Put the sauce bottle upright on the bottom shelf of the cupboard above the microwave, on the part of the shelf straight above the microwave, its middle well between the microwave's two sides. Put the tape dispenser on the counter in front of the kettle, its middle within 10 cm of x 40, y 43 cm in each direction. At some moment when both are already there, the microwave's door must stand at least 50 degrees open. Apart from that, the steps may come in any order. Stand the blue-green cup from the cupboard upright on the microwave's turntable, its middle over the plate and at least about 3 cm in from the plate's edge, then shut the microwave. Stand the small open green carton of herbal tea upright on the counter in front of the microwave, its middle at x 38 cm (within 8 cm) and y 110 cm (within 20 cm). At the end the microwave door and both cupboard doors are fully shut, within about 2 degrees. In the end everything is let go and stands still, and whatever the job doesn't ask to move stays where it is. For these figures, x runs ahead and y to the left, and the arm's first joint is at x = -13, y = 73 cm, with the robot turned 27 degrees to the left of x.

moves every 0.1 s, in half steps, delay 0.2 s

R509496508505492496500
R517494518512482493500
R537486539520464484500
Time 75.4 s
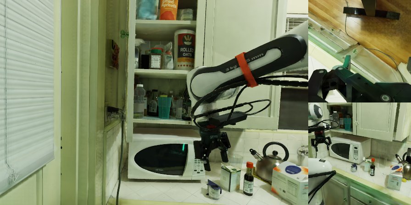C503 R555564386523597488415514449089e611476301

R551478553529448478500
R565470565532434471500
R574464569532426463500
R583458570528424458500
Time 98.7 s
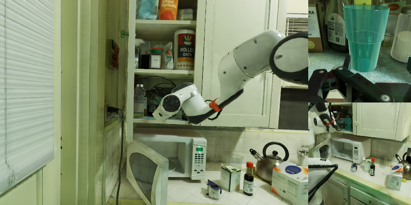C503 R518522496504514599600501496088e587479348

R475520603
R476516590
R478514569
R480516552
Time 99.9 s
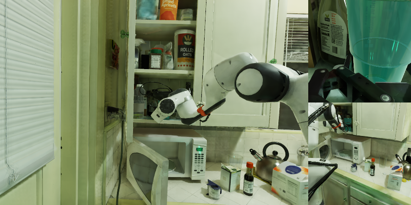C503 R515527519503514599600500497081e579490366

R498496492500500500469
R502494489500500500471
R504494491500500500474
R506494492500500500477
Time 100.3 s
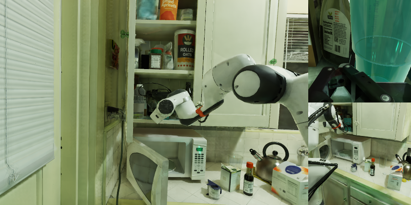C503 R514528519503514599600500497073e578491366

R506494492500500500477
R506494492500500500477
R506494492
R506494492
R506494492
R506496492
R506500492
R506502492
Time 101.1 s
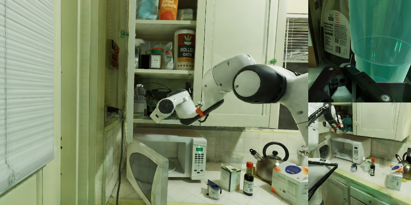C503 R514526519503514599600500497072e579491366

R504504493
R502502497
hold
hold
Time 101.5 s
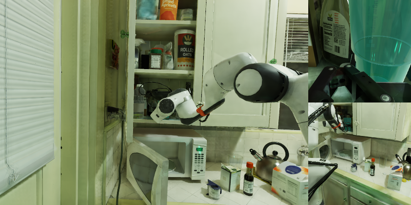C503 R514527518503514599600500497072e579490365

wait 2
R499484497
R500470493
R499466473
R499470451
R501480409
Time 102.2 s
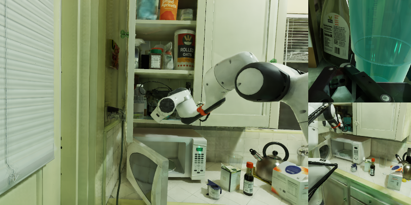C503 R514525518503514599600500497072e580489364

R507488375498498499490
R521488353500494500490
R536486341502490501490
R545494357503488502490
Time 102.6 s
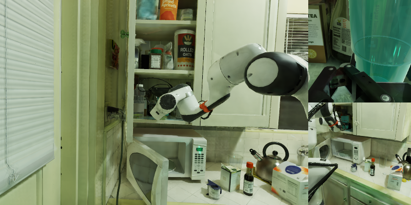C503 R512522504499516599600499501072e584483355

R545504374505488503490
R539528394505486503490
R529548406504484505490
R524578417502482504490
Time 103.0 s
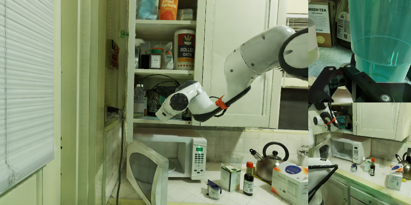C503 R517521488494515599600498507072e592477342

R518598426502482504490
R514618435502484504490
R512628446504484505490
R508636460506486506490
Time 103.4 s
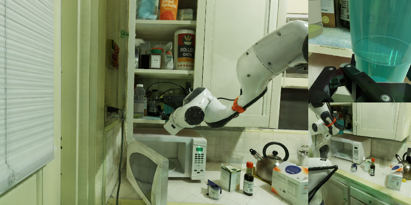C503 R522538474484517597599498517072e597474335

R499640468507488507490
R491646482507488507490
R481650492507488507490
R473644508506488506490
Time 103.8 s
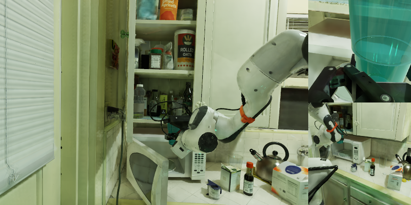C503 R527561467479517596598498522072e595475337

R466636518506490506490
R458620534506492506490
R451610544506494509490
R443588560506496509490
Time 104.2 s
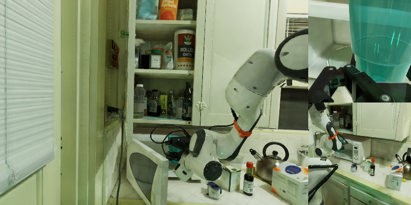C503 R528580465476517596597497525072e588478346

R437572573504498508490
R428554594504500508490
R422540609504504508490
R421532633504506508490
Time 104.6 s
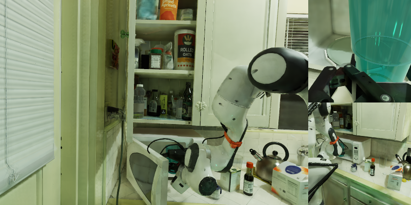C503 R524595471476517596597497525072e579486358

R425530649503508507490
R432528659501506506490
R442526666
R454526652
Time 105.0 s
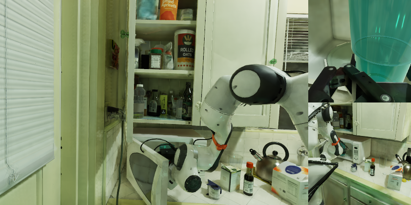C503 R516596485478514596597498523072e574493366

R462526633
R467536600e468582555
R469546575e467576545
R472554549
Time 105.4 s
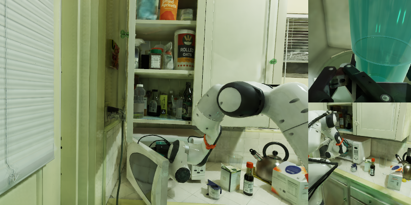C503 R512598503479514597598499521072e570503375

R473558530
R477546521
R481530518
R483514518
